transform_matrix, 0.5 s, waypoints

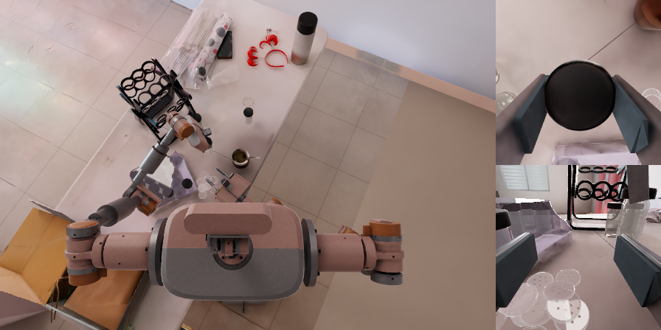R 352 124 81, 63 78 -5, 78 -63 0, 60. L 498 158 121, 10 -28 -96, -91 -42 3, 44. Camera -43 -42 1355, 33 1 -94, 1 -100 -1
right matrix: 0.026 0.776 0.630 0.352 0.039 -0.631 0.775 0.124 0.999 0.005 -0.047 0.081; gripper: 0.060
left matrix: 0.410 -0.907 0.096 0.498 -0.864 -0.420 -0.279 0.158 0.293 0.031 -0.956 0.121; gripper: 0.044

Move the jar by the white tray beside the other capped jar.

right matrix: 0.025 0.776 0.630 0.352 0.039 -0.630 0.775 0.125 0.999 0.005 -0.046 0.082
left matrix: 0.593 -0.793 0.138 0.596 -0.752 -0.607 -0.256 0.080 0.287 0.048 -0.957 0.107; gripper: 0.000
